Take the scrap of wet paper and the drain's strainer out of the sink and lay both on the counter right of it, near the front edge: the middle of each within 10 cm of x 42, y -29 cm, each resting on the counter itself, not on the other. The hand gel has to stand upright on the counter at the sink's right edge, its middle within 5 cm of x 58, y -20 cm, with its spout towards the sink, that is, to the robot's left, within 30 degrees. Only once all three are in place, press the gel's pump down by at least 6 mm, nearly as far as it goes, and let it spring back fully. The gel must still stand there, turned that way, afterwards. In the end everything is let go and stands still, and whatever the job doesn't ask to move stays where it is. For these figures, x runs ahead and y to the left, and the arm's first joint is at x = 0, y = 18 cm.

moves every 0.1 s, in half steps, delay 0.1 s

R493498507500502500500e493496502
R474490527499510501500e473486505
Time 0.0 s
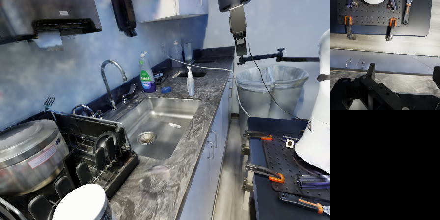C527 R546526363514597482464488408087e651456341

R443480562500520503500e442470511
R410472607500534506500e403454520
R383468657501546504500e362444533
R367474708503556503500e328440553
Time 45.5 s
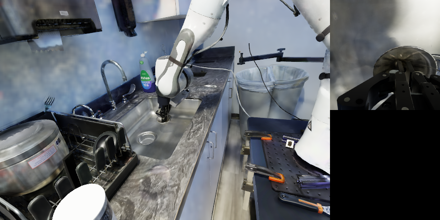C527 R482616445485598511444501417009e559475387

R596444504500518503491
R593442504499516504491
R591442510499516504491
R589442517500518506491
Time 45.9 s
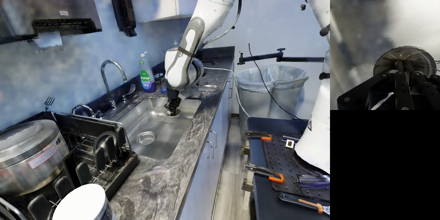C527 R495610447487598512437501422009e567467385

R587442520501518504491
R582442527501518504491
R578442531500516506491
R575444534499516504491
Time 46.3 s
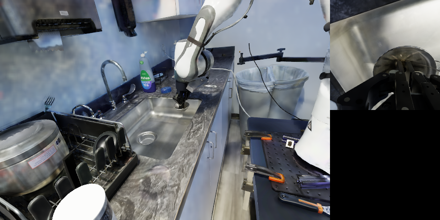C527 R508603452488598514430501429009e575461383

R577444536499516504491
R577444536499516501491
R575444534499514501491
R576446537499514501491
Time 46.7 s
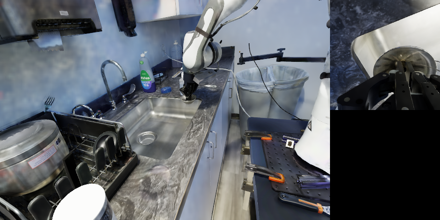C527 R519596460488598516424501436009e582457382

R576448540499514501491
R574452541499514501491
R574466547499512501491
R571480553499508501491
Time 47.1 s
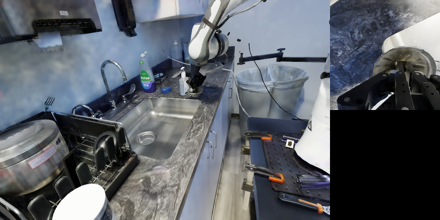C527 R530589467489598517418501443009e587454381

R569490556499506501491
R566498561499506501491
R563500567499506501491
R560504573499504501491
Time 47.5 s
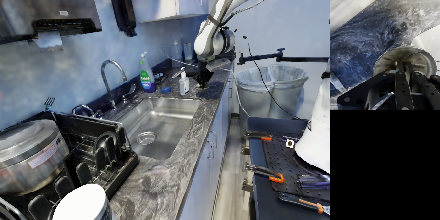C527 R541588475490598518414501449009e591454382

R556508577499504501491
R549512573
R535512559500500500491
R525520549500500500491
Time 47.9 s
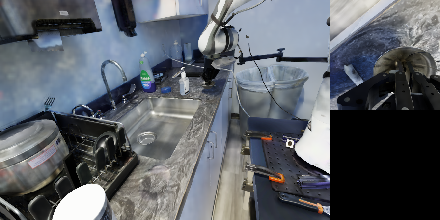C527 R551588484490598519412500453009e592455386

R516524541
R509524534
R502526527
R495526520
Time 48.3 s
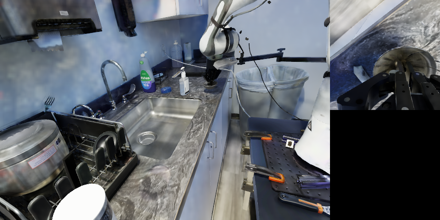C527 R555591488491598518411501455009e591457389

R490526516
R489522517
R489520517
R489520517
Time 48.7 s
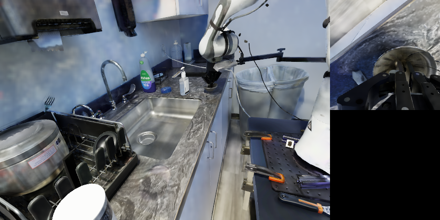C527 R555594487492598517411501455009e589458390

R489516517
R489514517
R489510517
R490508519
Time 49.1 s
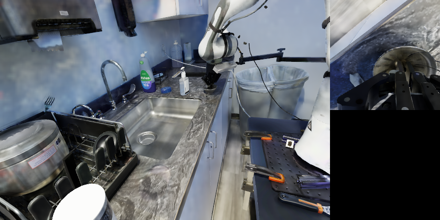C527 R554596487492598517411501455009e588459391

R493506518
R493506518
R493506518
R493506518503496503514
R495506517503498503514
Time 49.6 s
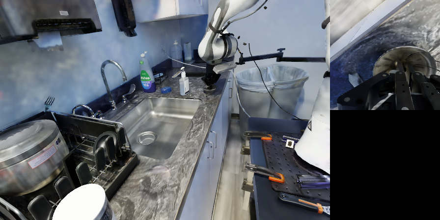C527 R554596488491598518411500454009e588459392

R496504513501498501514
R497502506501500501506
hold
hold
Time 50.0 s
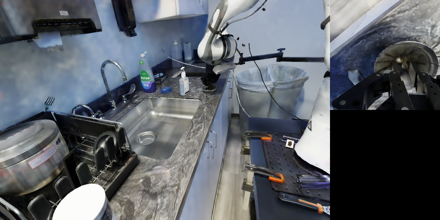C527 R554597490490598519412500453023e588460393

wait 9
R500492497
R500484497
R500462497
R497442497
R486408497494500497500
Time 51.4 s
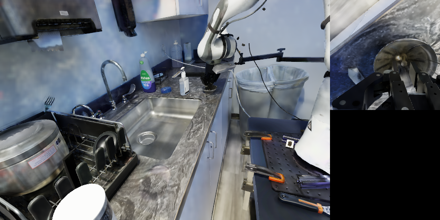C527 R553595490489597520411500454023e588460392

R474380495489500495500
R456362496486500492491
R446356501484502490491
R442360505484502488488
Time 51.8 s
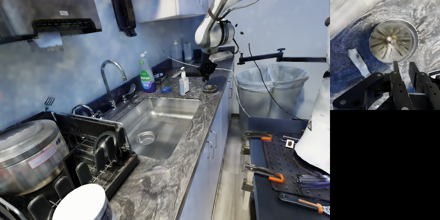C527 R547579491489598516412498452018e591456387

R442368508483502486495
R449388512484504485492
R455406515487504485500
R452430518488504483495
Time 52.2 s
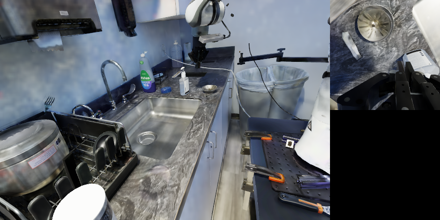C527 R537559490491599508412496452007e592454384

R447452521490504485500
R461476520493504485500
R459492522494504486500
R459498522494504486500
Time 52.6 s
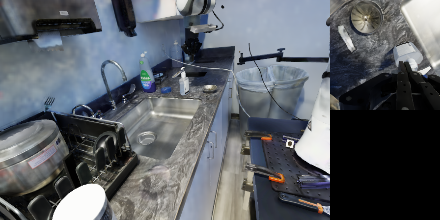C527 R529550491493600504413496452004e589456386

R459498519494504489500
R463498518496504490490
R469498515496504490496
R473498513496506490496
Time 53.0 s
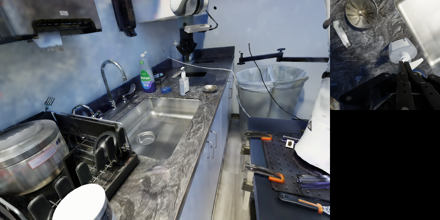C527 R523550493496600502413497451002e584459389

R476498510497506492500
R479498510497504492500
R482498507496504493500
R486498506496504493500
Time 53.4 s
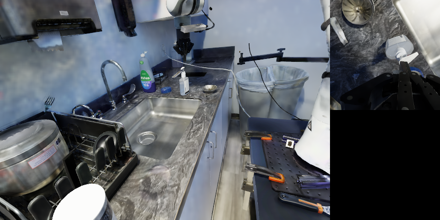C527 R519549494497600502413498451000e582461391

R487498504496506493500
R487500504496506493500
R489500503497506494500
R493502502497506494500
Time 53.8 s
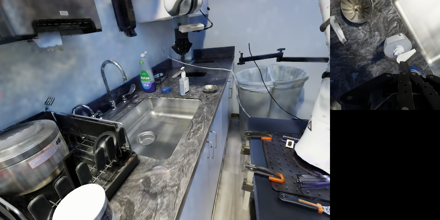C527 R518549495497600501413498452000e581463392

R497502500497504494500
R499502499497504494500
R499500499497504494500
R499500499497504494500
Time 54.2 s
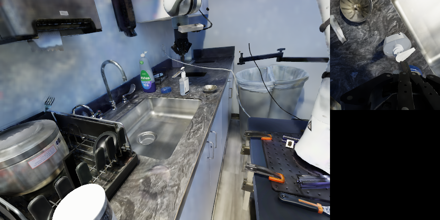C527 R517549495498600501412498452000e580463392

R499500501497504494500
hold
R501502504
R503502503
